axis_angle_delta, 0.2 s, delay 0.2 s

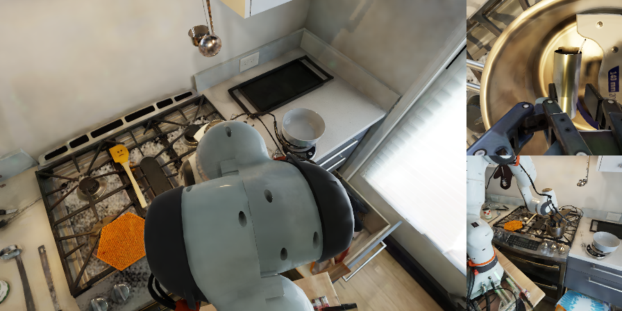R 588 -32 96, 33 -7 -94, -92 20 -34, 35. Camera 99 36 903, 53 -12 -84, -22 -97 0

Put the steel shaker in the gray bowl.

position: 1.5 -0.1 -2.2; rotation: 0.15 -0.92 -0.36 0.4; gripper: 3.6
